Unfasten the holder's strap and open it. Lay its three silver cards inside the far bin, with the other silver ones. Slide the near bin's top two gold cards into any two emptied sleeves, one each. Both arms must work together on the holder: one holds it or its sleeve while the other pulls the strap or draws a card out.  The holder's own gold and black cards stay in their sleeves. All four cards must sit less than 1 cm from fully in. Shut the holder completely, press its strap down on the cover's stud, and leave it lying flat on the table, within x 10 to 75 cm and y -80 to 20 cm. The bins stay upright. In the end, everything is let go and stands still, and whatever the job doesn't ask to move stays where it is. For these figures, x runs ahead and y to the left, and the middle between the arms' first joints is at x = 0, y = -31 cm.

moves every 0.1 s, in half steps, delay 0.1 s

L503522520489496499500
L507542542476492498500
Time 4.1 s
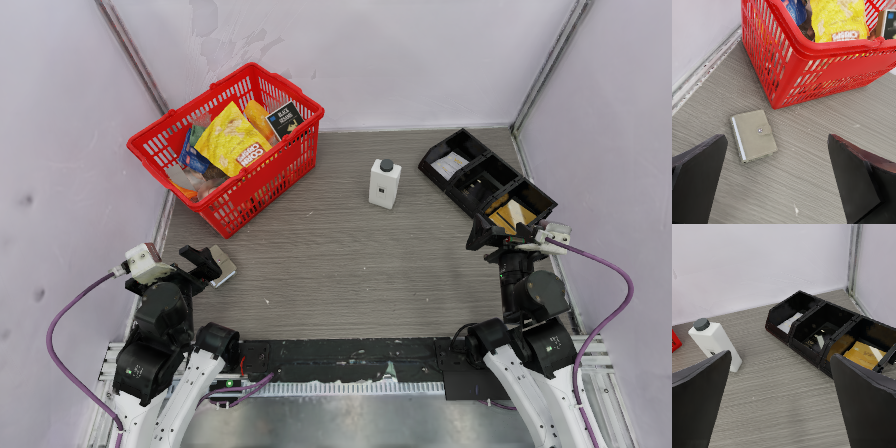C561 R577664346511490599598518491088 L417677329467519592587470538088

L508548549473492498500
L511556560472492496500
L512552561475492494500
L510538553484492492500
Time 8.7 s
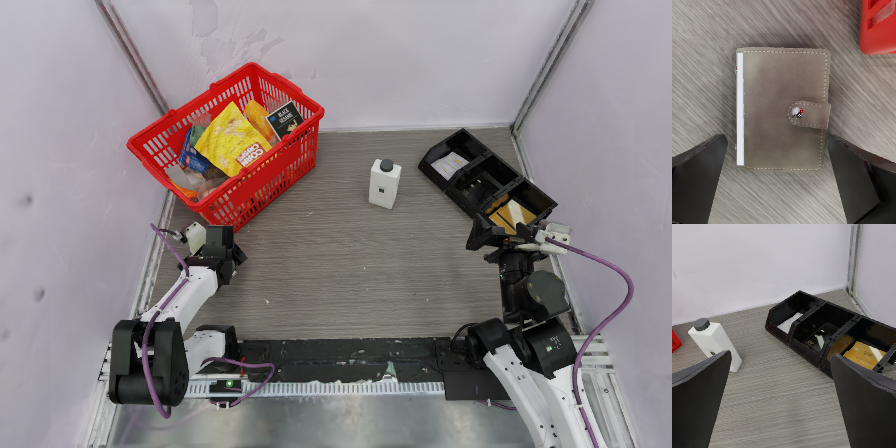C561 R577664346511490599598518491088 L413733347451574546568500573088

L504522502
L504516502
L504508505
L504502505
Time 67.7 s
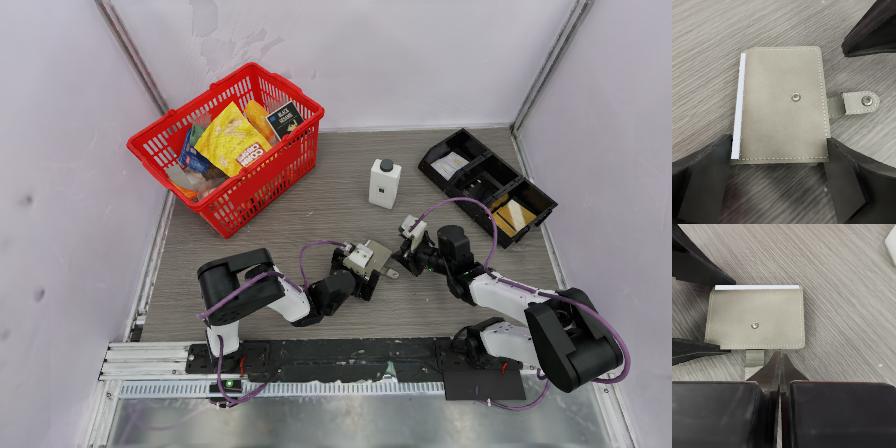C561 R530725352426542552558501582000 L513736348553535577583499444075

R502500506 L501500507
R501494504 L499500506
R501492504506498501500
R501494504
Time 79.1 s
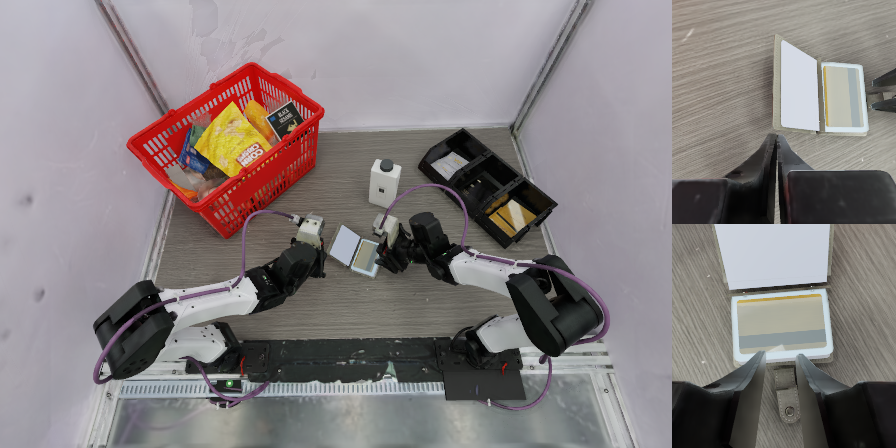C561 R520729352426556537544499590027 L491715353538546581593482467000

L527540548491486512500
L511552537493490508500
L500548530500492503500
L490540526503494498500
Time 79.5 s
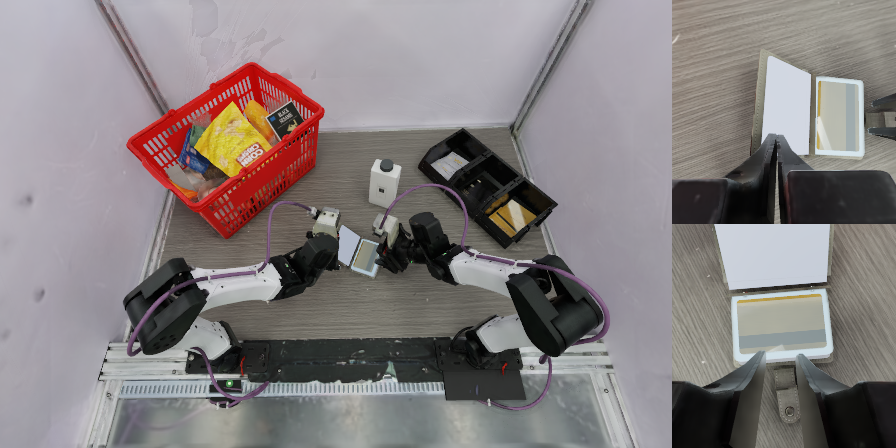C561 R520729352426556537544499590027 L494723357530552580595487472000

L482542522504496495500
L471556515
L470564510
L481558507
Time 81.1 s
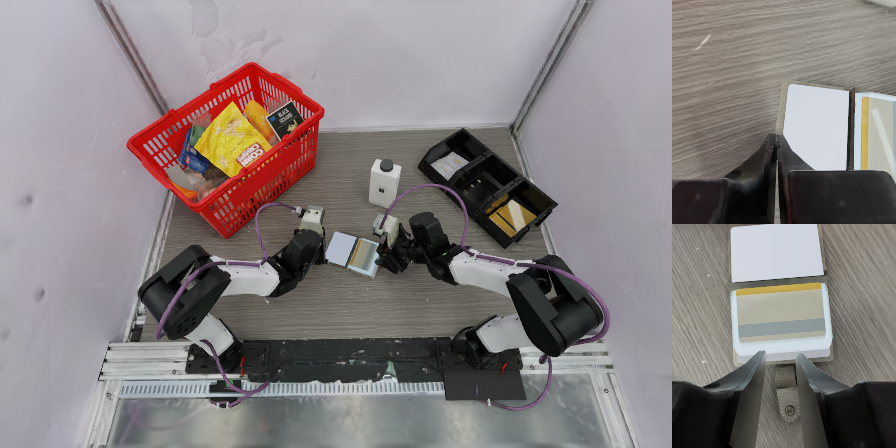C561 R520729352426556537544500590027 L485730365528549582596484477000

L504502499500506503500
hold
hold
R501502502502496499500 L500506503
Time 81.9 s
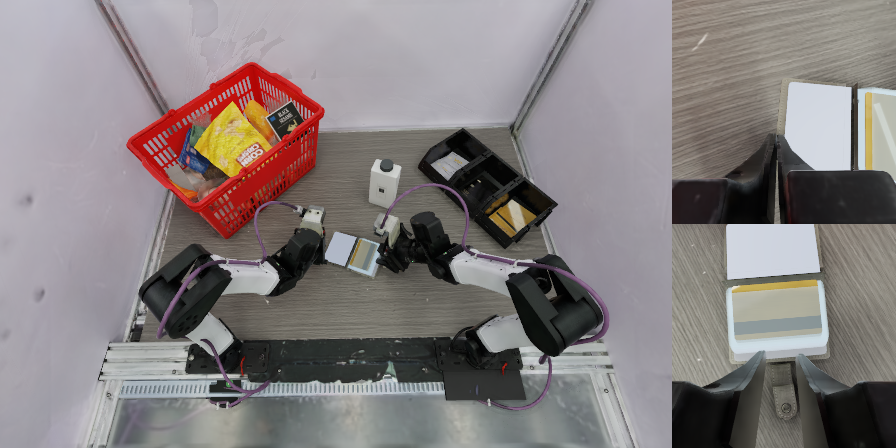C561 R521730353426557537544499590027 L485732365530550581595486474000

R493506498501484502500 L495520506
R492504499501482502500 L495520506
R492502499501484504500 L492520503
R490498500501488504500 L493524501
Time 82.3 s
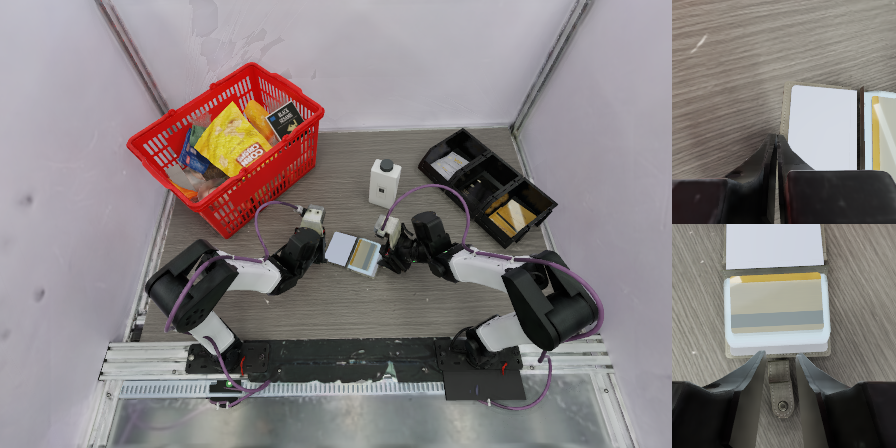C561 R522732352426558534540499591027 L485733367530550581595486474000

R487492500501490504500 L492526496
R486492501502492503500 L494524495
R487492503502492503500 L489524493
R487492503502492503500 L489520493
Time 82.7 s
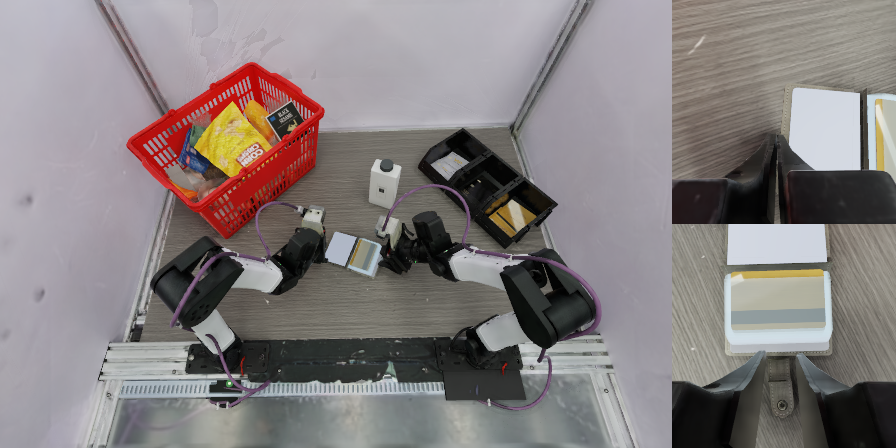C561 R522732352425558532539499592027 L485734368530549582595485473000

R488492501502494503500 L489518493
R491494502 L488520491
R494496499 L488520491
R496498501 L489518493
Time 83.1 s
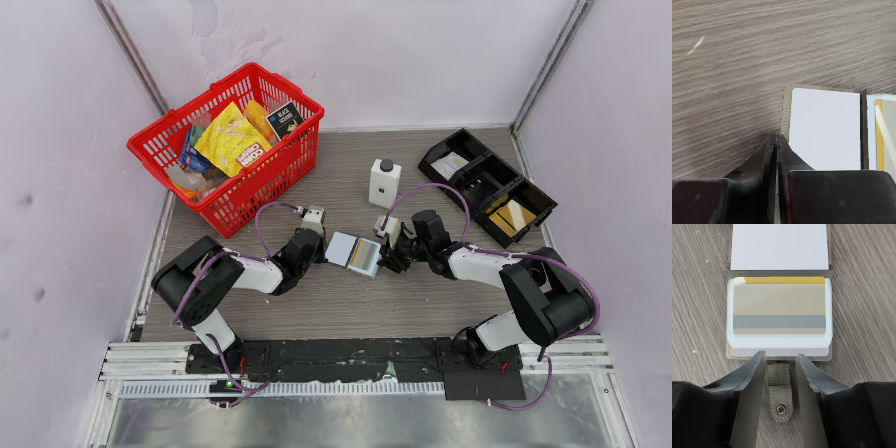C561 R521732352424557531537499593027 L485735367531549582595485473000

L495510496
hold
L499504498
L498502497
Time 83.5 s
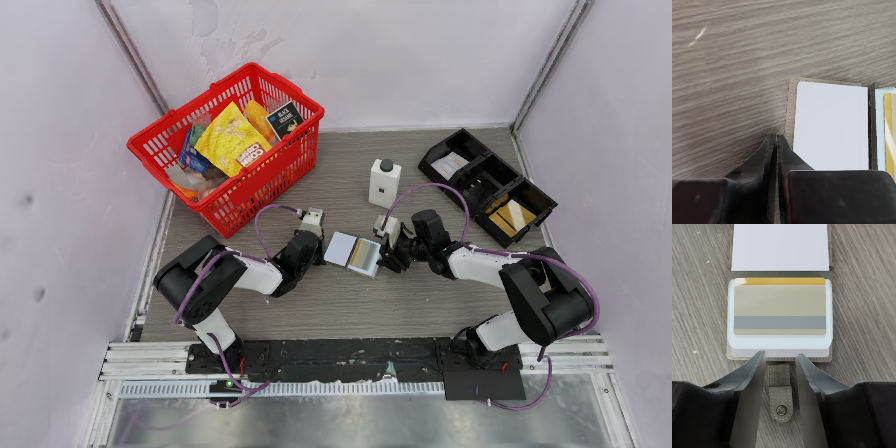C561 R521732352423557530536499593027 L484736367530549582595485474000

L498504497
L498502497
L498502497
L499502498
L499502498
L499504498
L499504498
L499502498
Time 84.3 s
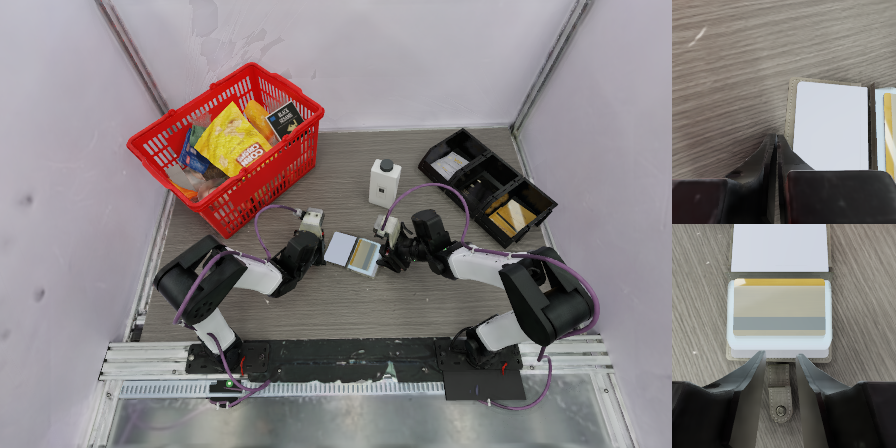C561 R521731353423556531536499593027 L484736367530549582595485474000

L499502498
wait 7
R500506500
R497510500
R496512501
R493514501
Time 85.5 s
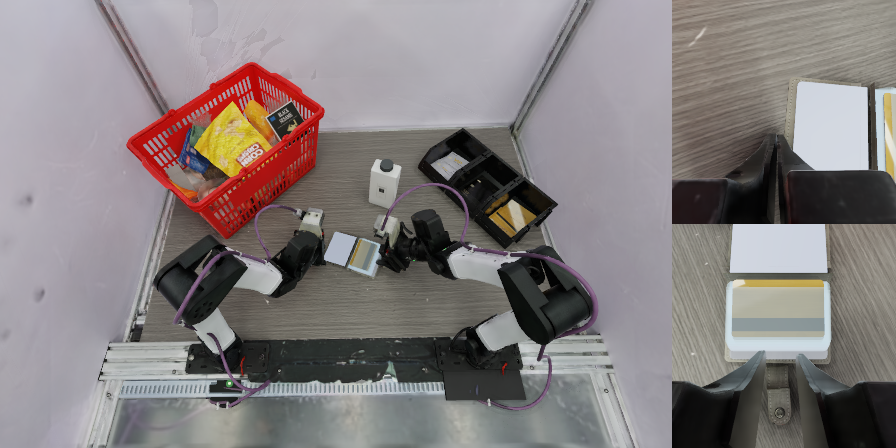C561 R521732353423556531536499593027 L484736367530549582595485474000

R490510500
R486506501
R485504504
R485500507
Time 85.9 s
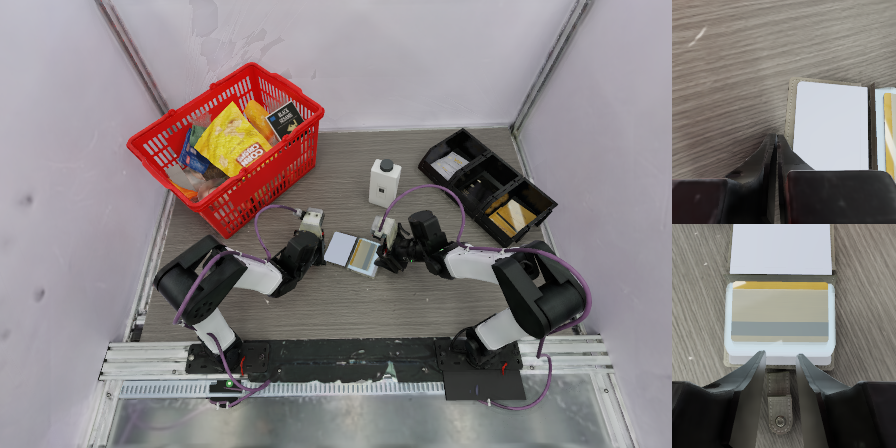C561 R519734353423556530535499594027 L484736367530549582595485474000

R485498509
R483496511
R486496508
R489498506
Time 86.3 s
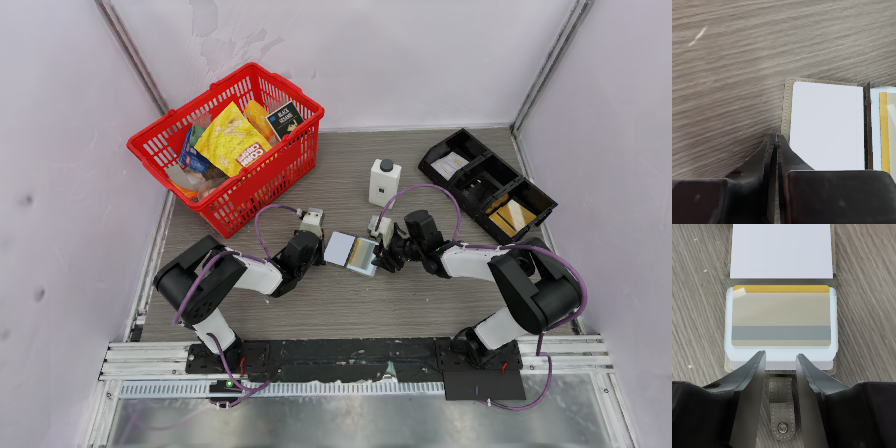C561 R517734354423556530536499593027 L484736367530549582595486474000

R494498505
R495498504
R495498504
R495498504
R495498504
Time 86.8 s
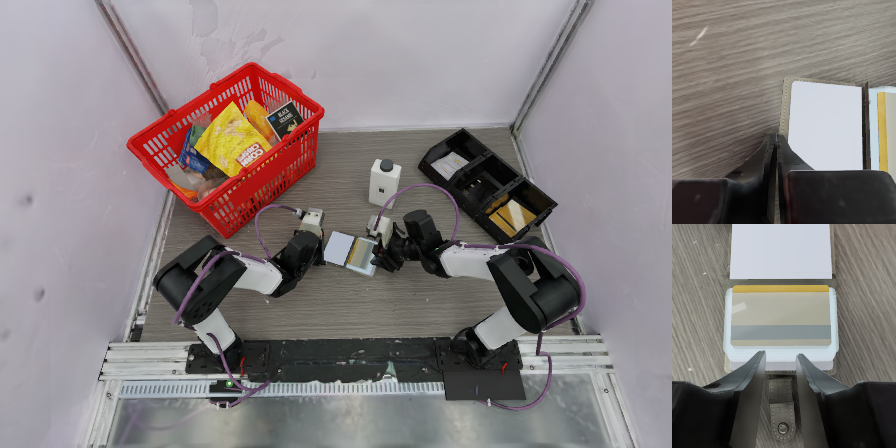C561 R517734354423557530536499593027 L484736367530550582595486474000

R495498504
R497498502
hold
hold
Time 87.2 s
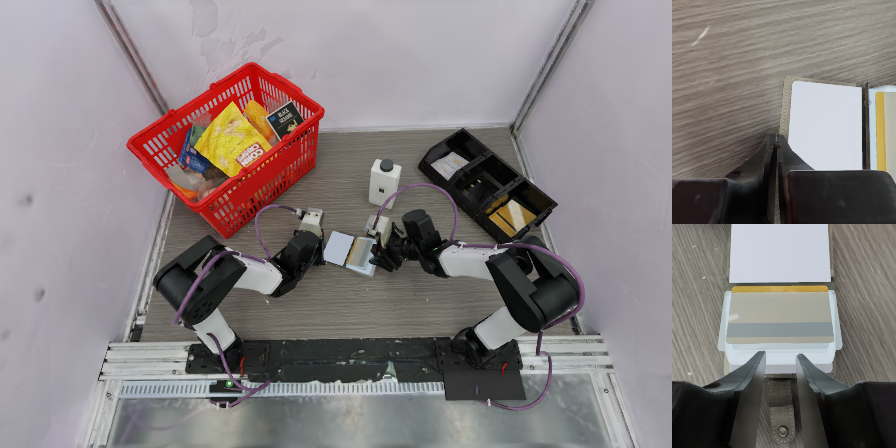C561 R516734354423556531537499593027 L484736367529550582596486474000

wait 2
R494494502
R486490505
R476480508
R470472510
R463458514 L503502498
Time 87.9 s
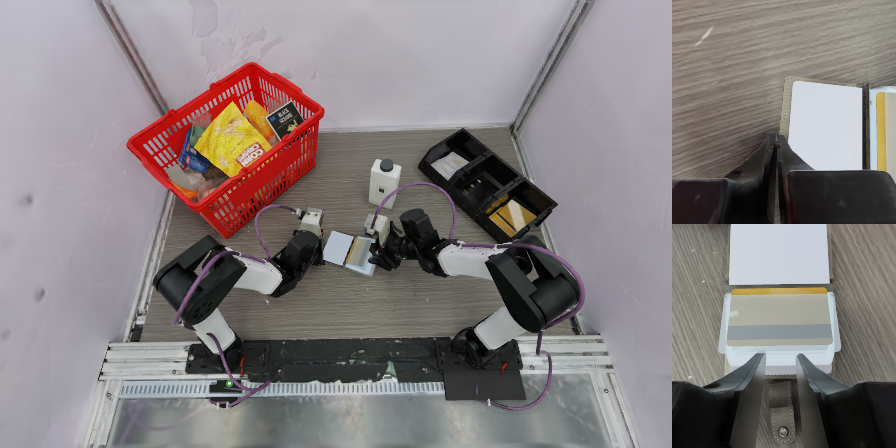C561 R514732355424556531537498593027 L483736367528549582596487475000

R461450512 L505502496
R463464508493500498500 L499484488
R462478504488500494500 L493468481
R458500505487502493500 L478456459
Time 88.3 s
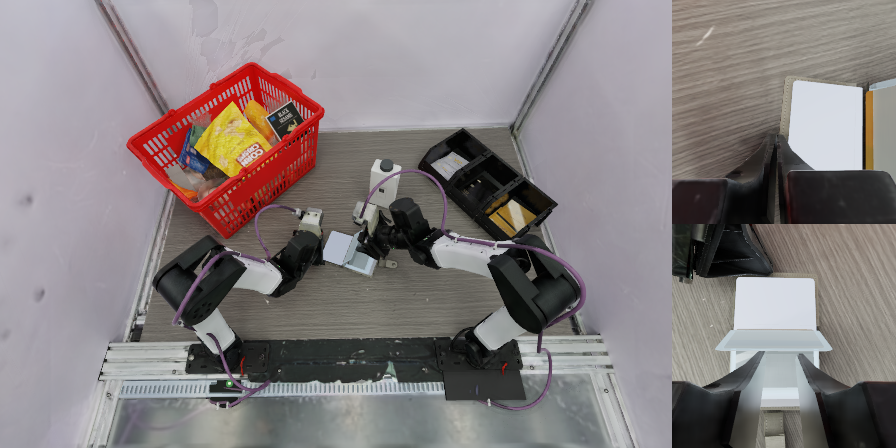C561 R505722360421551533535495594027 L483736366528552581596487475000

R458516505485502491500 L466446446
R477526500487504490500 L470450458507500492500
R480528500488504491500 L469454456507498492500
R481526505492504493500 L466460453507498492500
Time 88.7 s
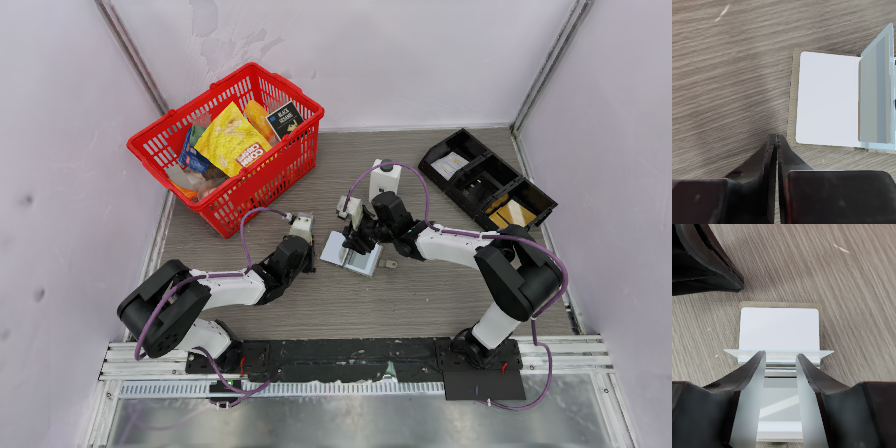C561 R497723361421554531535497594027 L477730358529553580596487474000

R475526507494502495500 L462466448505498494500
R472532509494502495500 L474468467507496492500
R469534512 L490476490508496494500
R489498509 L498490504506494495500
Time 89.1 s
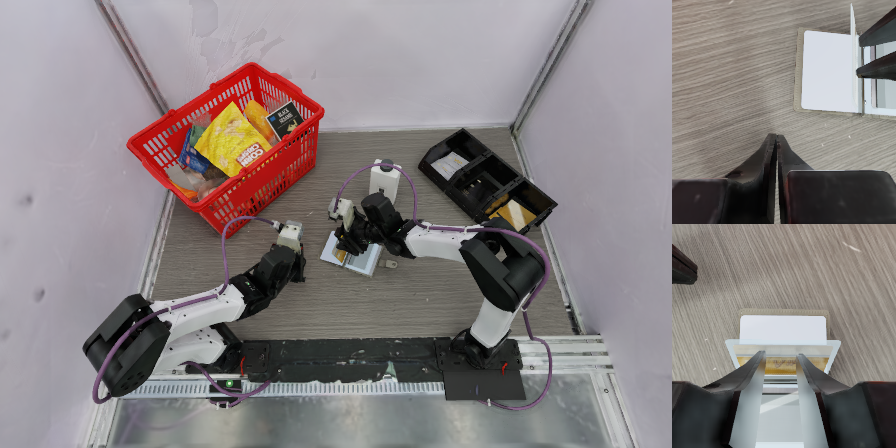C561 R493727362423556529535499594027 L472727351531553579595486472000

R512464499 L501492507506494495500
R547452486496502488507 L503488513509494493500
R573452477492502476507 L504484515509494493500
R574464475489500473505 L505482514511494491500
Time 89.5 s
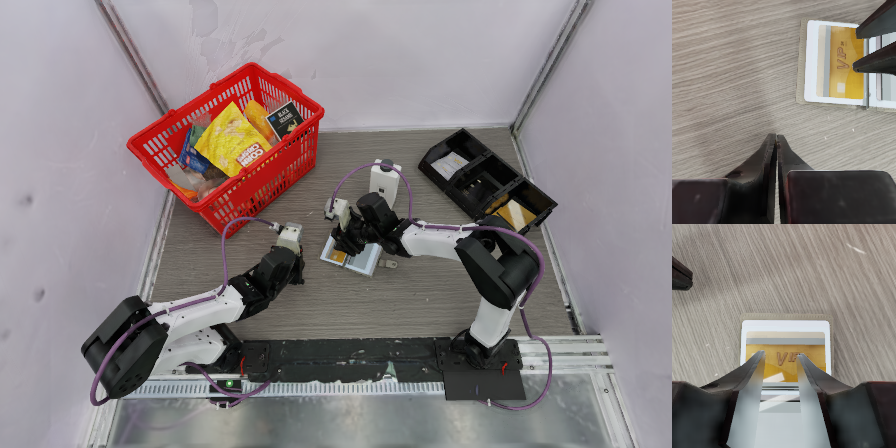C561 R493726361424558529535499594031 L471729349529555578595487473000

R583490474487500467506 L508478517511496491500
R586514471486500465506 L509478515511498491500
R584522468486498465505 L507482512508498494500
R576512471488498471500 L505488506505500496500
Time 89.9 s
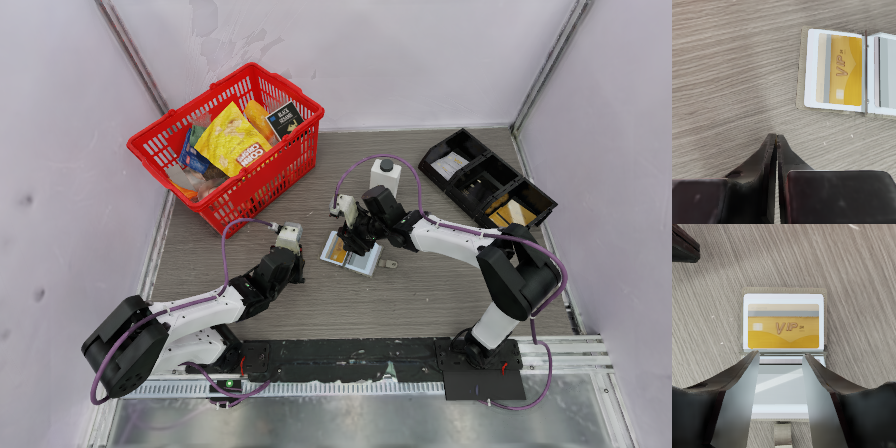C561 R501723359432568526535499594039 L472727351529551581596486474000

R564502478492498476500 L502496503
R551502484495500484500
R539504488497500490500
R533510490497500492500
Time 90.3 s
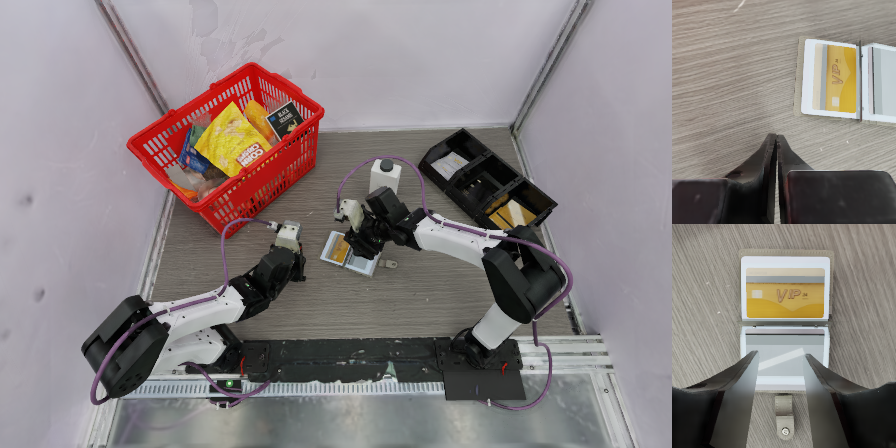C561 R506724357437574524535499594039 L472726352530550582596485474000

R533516490497500492500
R534520489497500492500
R535524486497500492500
R533522487496500495500
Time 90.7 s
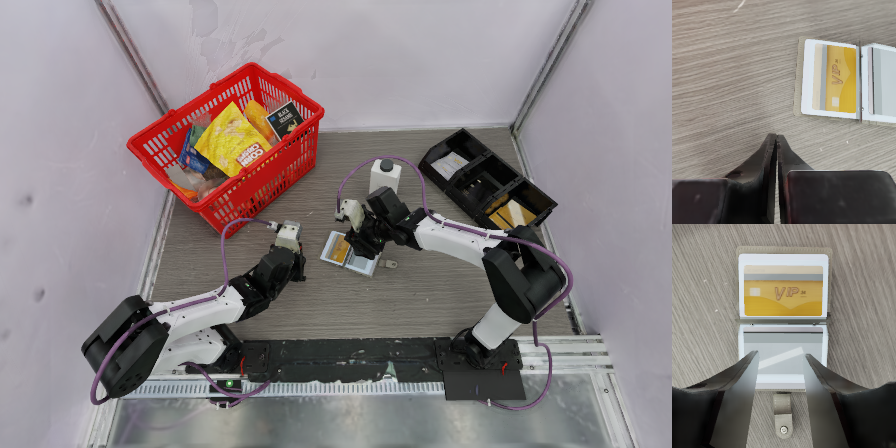C561 R507725357438574524535499594039 L472726352530550582596485474000

R530516490
R525510493
R522508493
R523508490
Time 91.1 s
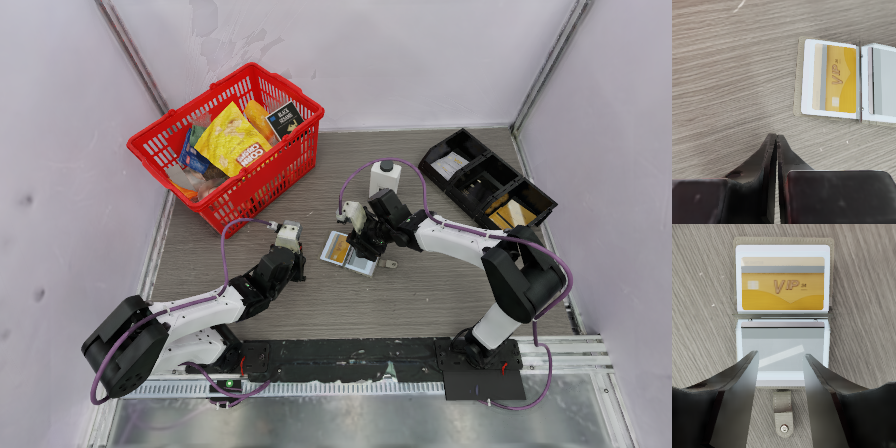C561 R508726357438575524535499594039 L472726352530550582596485474000

R523508490
R520506490
R511500491
R505498491
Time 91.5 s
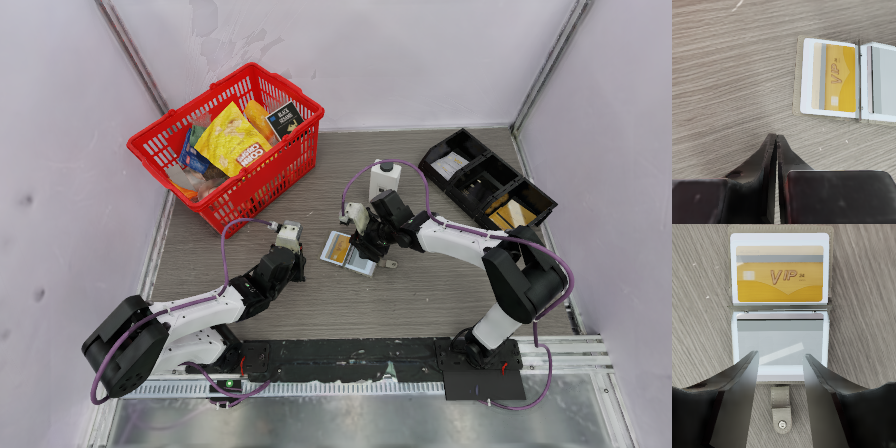C561 R510727357439575525535498593039 L473726351530550581595485474000

R503500490
R503504490
R502506493
R502504493
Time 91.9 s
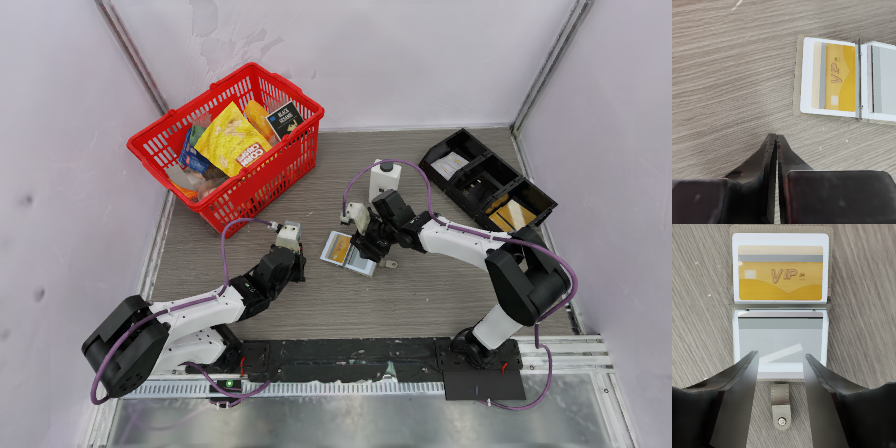C561 R510727356439575524535498594039 L473726351530550581595485474000

R502504496
hold
hold
hold
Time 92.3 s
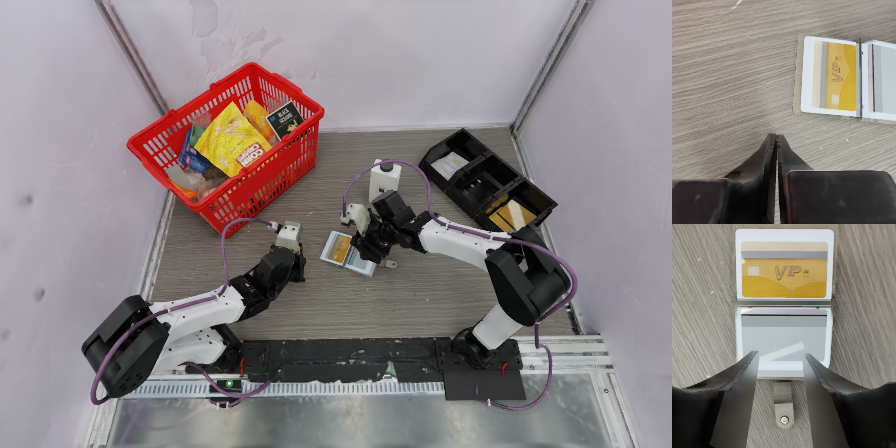C561 R511727355439575523534499594039 L472726351530550581595485474000

hold
L519496511491504489500
L537494519483508475500
L555490528475512464500
L568478536472512454500
L578472536472514448500
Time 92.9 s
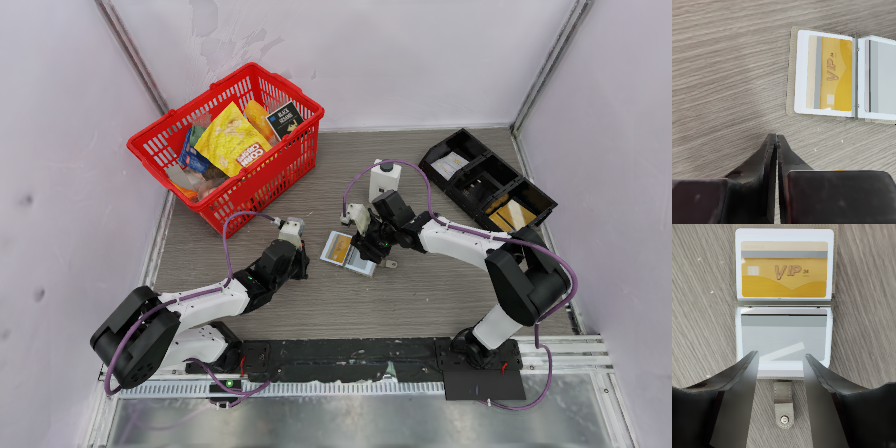C561 R511727356439575523534499594039 L475729353535556575593477473000

L583470535473516445500
L584468534472516444500
L584462536473516442500
L584458536473516442500
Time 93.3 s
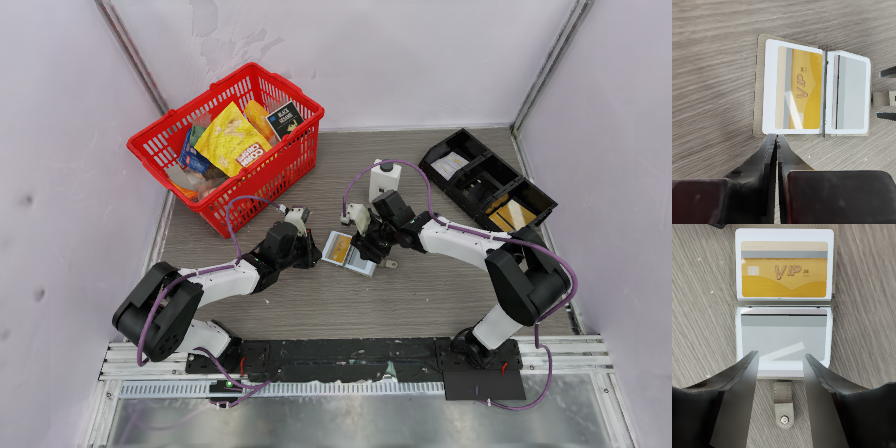C561 R511727356439575523534499594039 L484729357550560562586455474000

L581460536475516441500
L562462525483512455500
L553470520488510461514
L546474517493508468508
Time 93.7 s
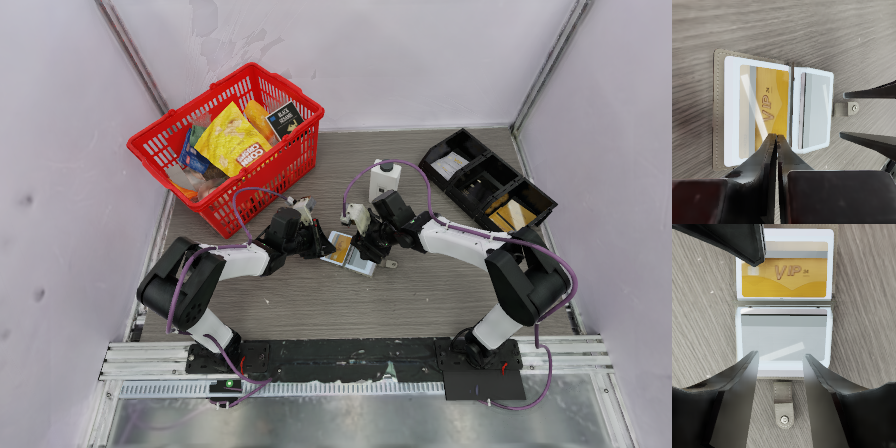C561 R511727356439575523534499594039 L494729360566557550573435478001

L546478523495506471507
L538484523498504474500
L530480522500502477500
L527478522503502478505
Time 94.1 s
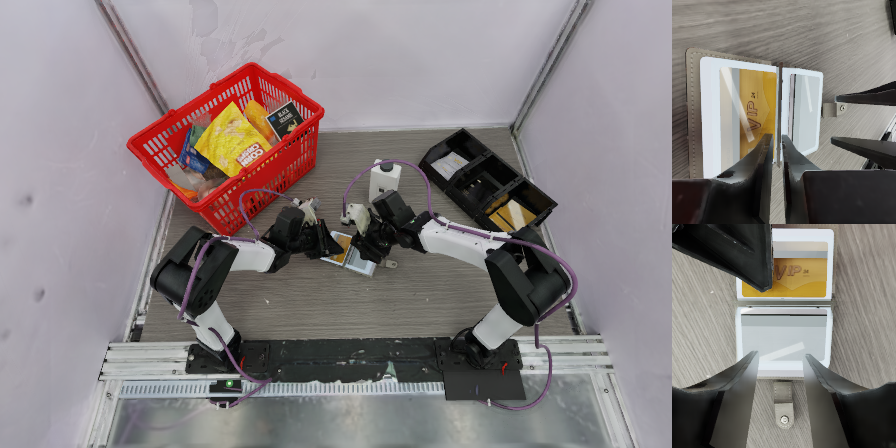C561 R511727356439575523534499594039 L498732360571555545567429481006

L526478523503502480505
L526480523503502480500
L524480522501500482500
L519476521504500482500
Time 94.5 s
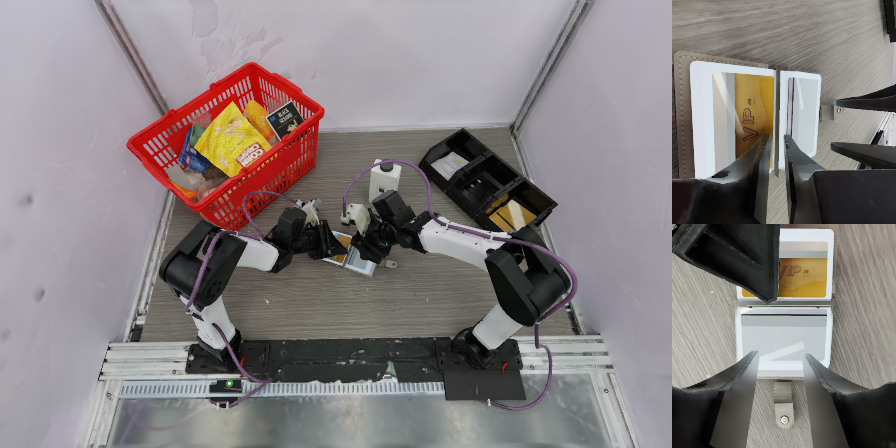C561 R511727356439575523534499594039 L500733361574552543564425482011

L515474519505500486500
L512474519506500488500
L509474518504500489500
L509474518505500491500
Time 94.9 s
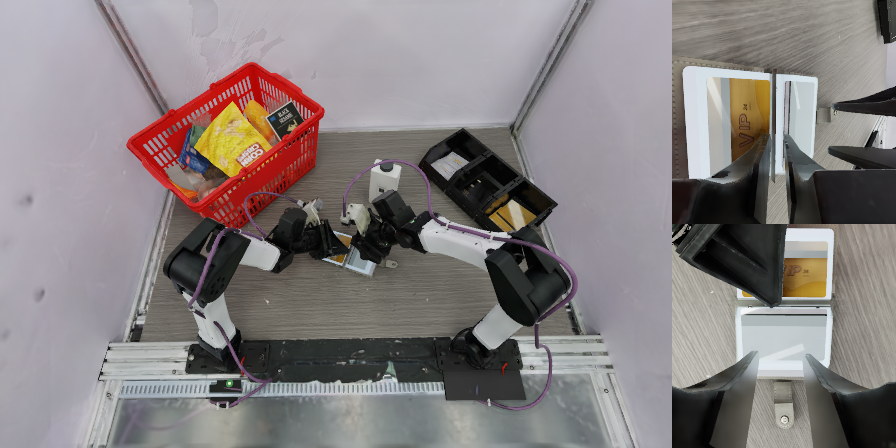C561 R511727356439575523534499594039 L501733361575551542562424482011

L508476517505500491500
L507478515504498492500
L503486510504498495500
L502492506
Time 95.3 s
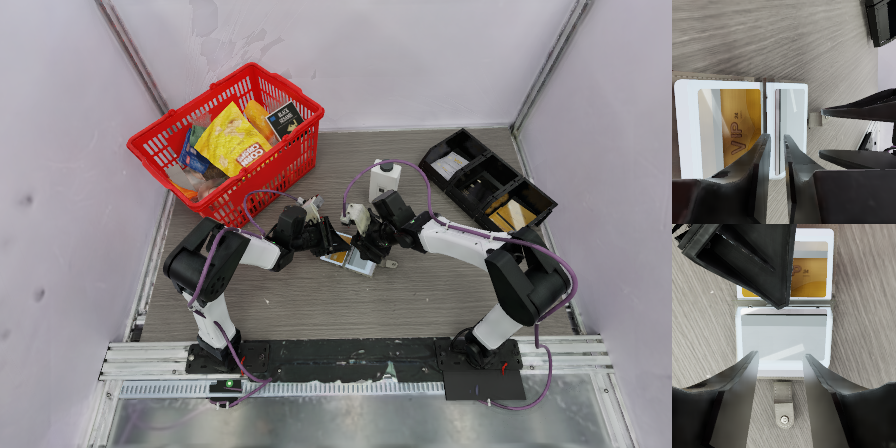C561 R511727356439575523534499594039 L502731363577547544559422481011

L501496502
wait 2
R501512502
R504524502
R504524502
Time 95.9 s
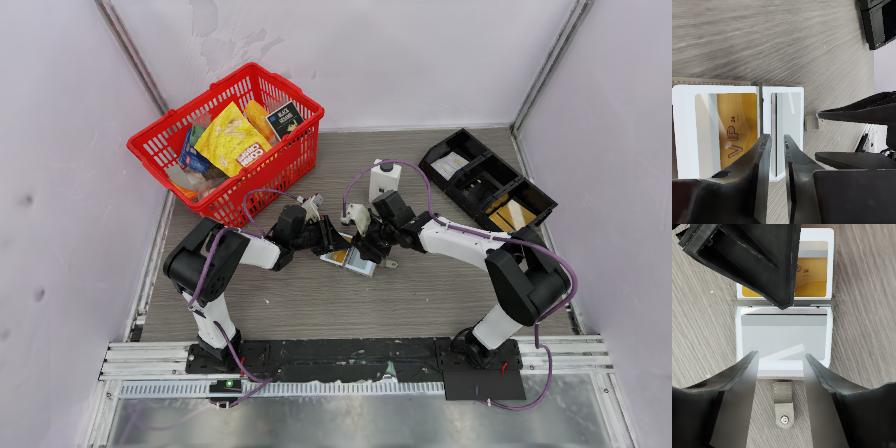C561 R511728355439576523535499594039 L502730363577546544559421480011

R501524504
R496518505
R493510508
R498512504
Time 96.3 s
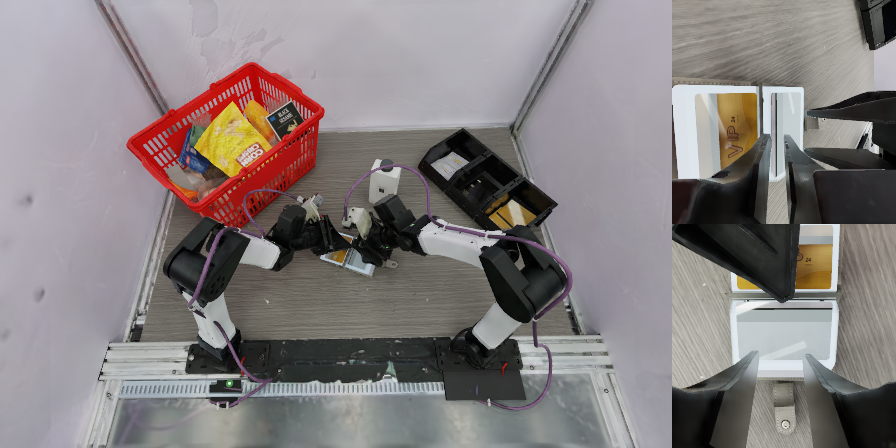C561 R512732355440576523535500594039 L502730363577546544559421480011

R501512504
R501510504
R502510503
R503512500
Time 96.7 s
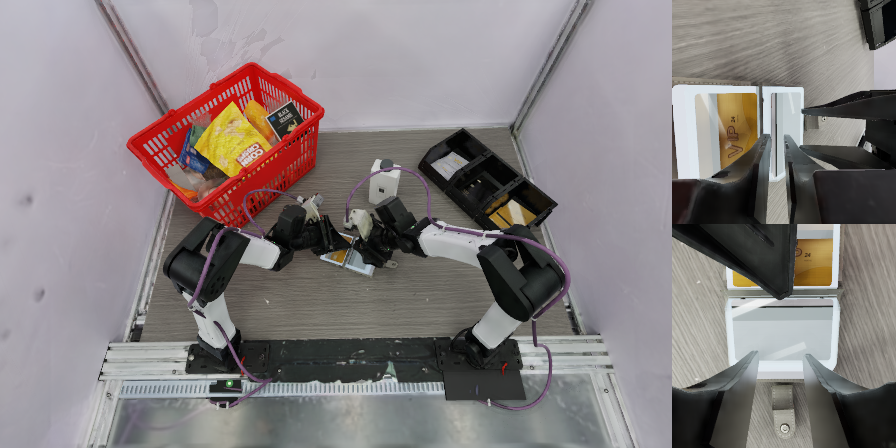C561 R513733355439576523536500593039 L502730363577546544559421480011

R503512498
R505512496
R505514494
R505514494
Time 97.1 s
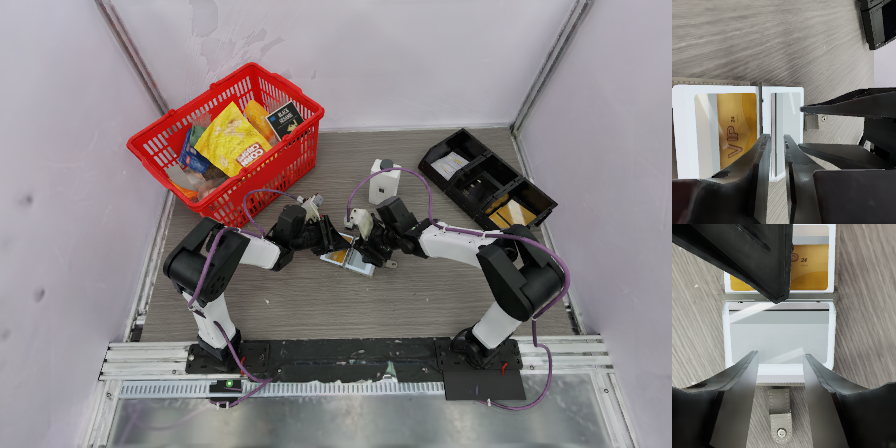C561 R512733356438574525535499594039 L502730363577546544559421480011

R505514494498498494500
R507514492498498494500
R508514494498498494500
R508512494498498494500
R506512495
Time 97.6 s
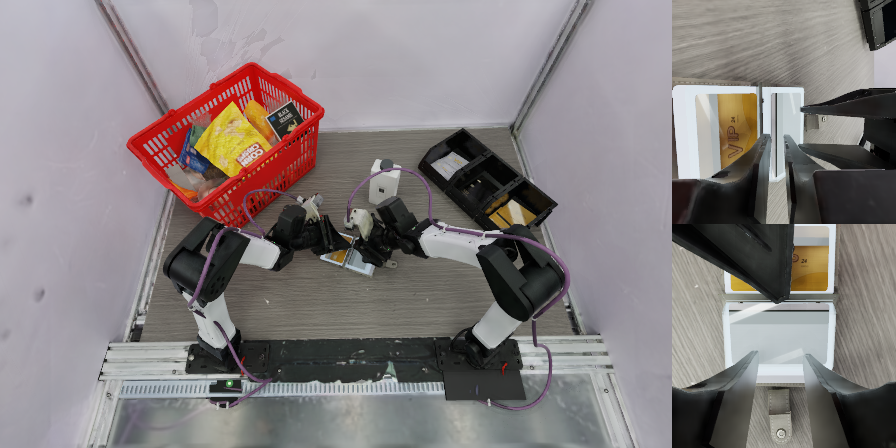C561 R512733356437574524535499594039 L502730364577546544559421480011

R508512494
R508512494
R508512494 L503504498
R508512494 L508508497
R508512494 L509510495
R508512494 L510512497
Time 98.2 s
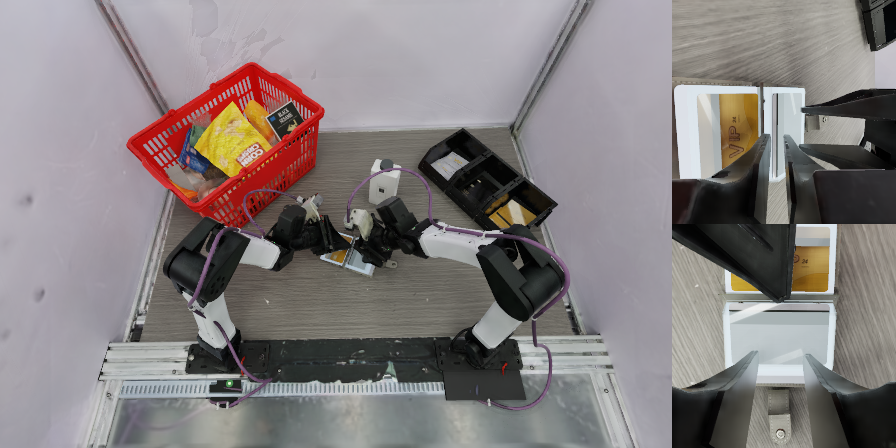C561 R512733356437574524534498594039 L502730364576547545559422481011

R508512494 L515516496
R508512494 L515518496
R508512494 L512518499
R508512494 L507516499
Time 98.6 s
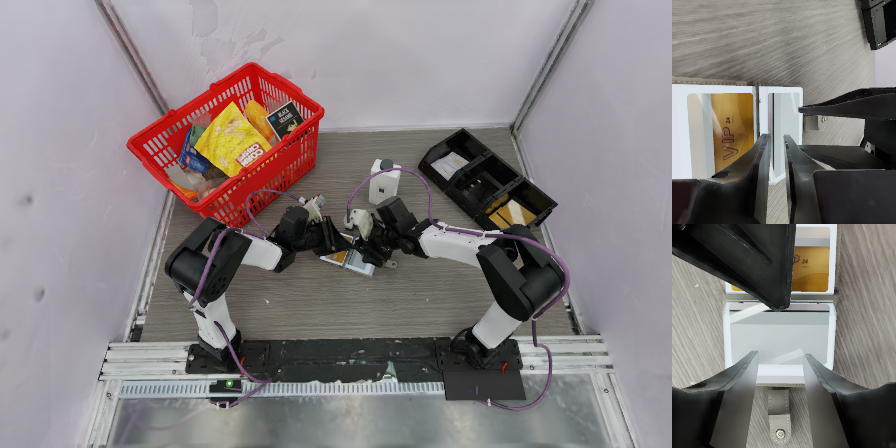C561 R512733356437574524534498594039 L504731363577547544559422480011

R508512494 L504514502495500491500
R508512494 L501514502493500481500
R508512494 L502516499489500473500
R508512494 L501516494488502469500
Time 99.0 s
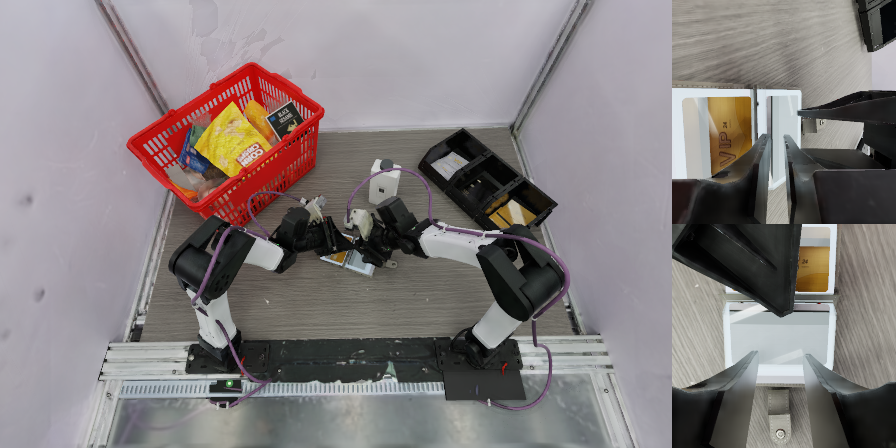C561 R512733356437574524534498594039 L505732363578544544555419482011

R508512494 L498512494487502467500
R508512494 L498508491487504464500
R508512494 L500504490491506472489
R508512494 L499500488495506481489
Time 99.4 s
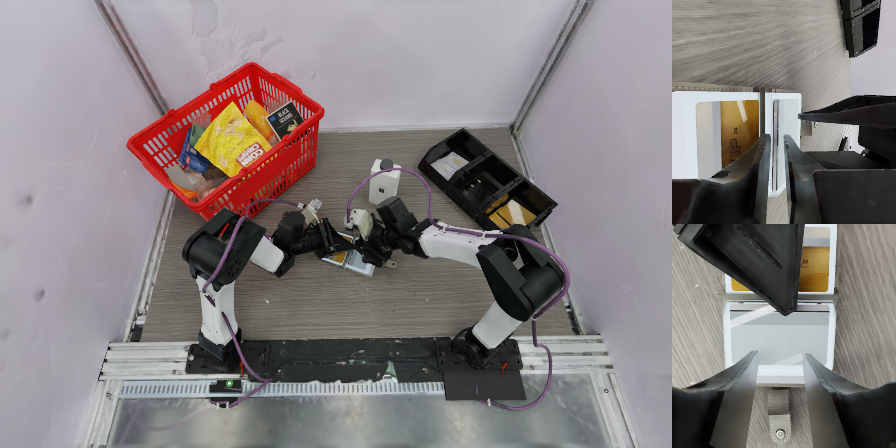C561 R512733356437574524534498594039 L505734364583535543544411488006

R506512495 L500494490499504488494
R508512494 L500494490500504490500
R508512494 L500494490500504490500
R508512494 L500494490500504490500
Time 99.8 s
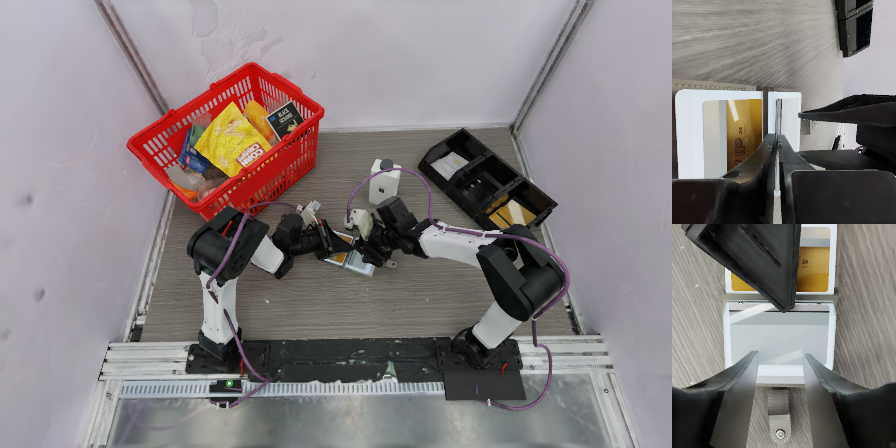C561 R512733356437574524534498594039 L504734364584534543543410489001

R508512494 L501494492501504492499
R508512494496500495500 L502494493501506494499
R508512494 L502494493502506496499
R508512494496502495500 L502494493500506497499
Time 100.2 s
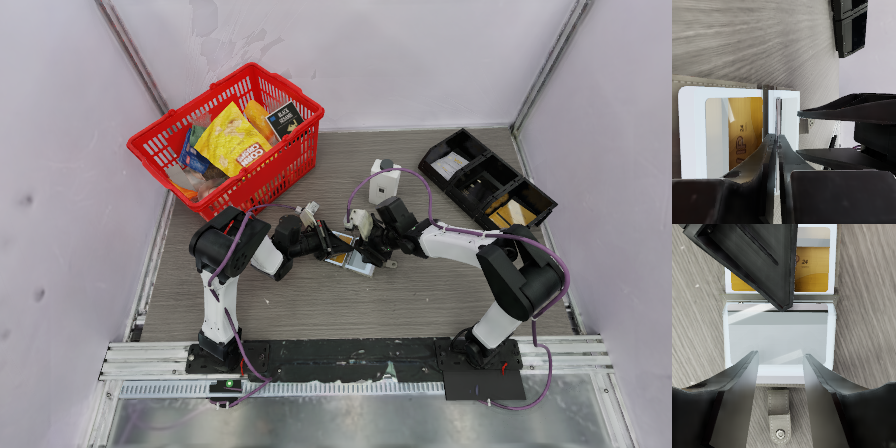C561 R512733356437574524534498594039 L504734363584532543540409489001

R508512494496502495500 L504494495
R508512494496502495500 L502494496
R509512495496502495500 L503496498
R509512495496502495500 L503496498
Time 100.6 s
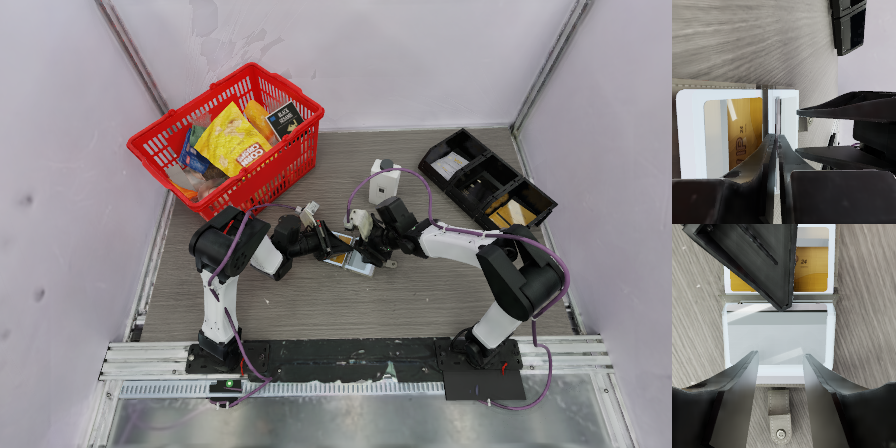C561 R512733356437574524533498594039 L504734363585532542540409489001

R509512495496502495500 L503496498
R509512495496502495500 L503496498
R509512495496502495500 L498496501
R509512495496502495500 L492496503
R509512495496502495500 L483494508
R509514495497502492500 L477494513
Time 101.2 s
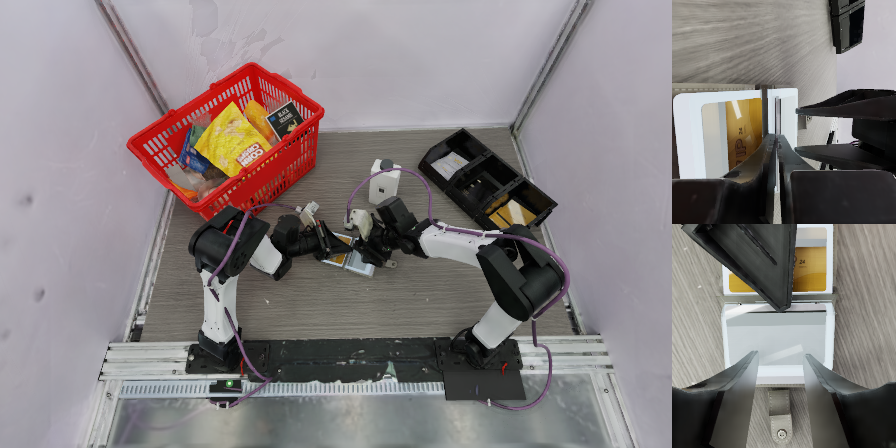C561 R512733356436573524533498594039 L504733363586531540539408489001

R512514496497504492500 L468494517
R514514495497504492500 L460494523502496503500
R514516495495504491500 L454496528504494505500
R515516493495504491500 L449496532505490506500
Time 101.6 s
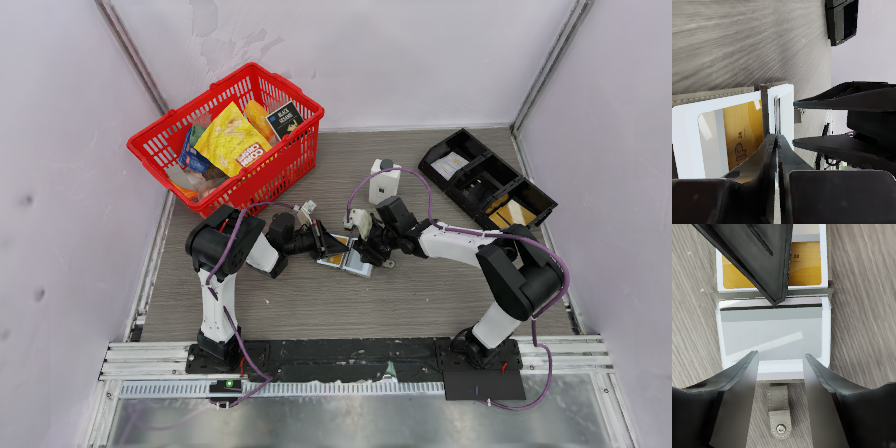C561 R511733356435572523532498595040 L501732362588530536536407489001

R515514493495504491500 L460496531506490508500
R514514492495504491500 L465494530506488508500
R514514492494504492500 L465494530506488508500
R514514492494504492500 L462494532506488508500
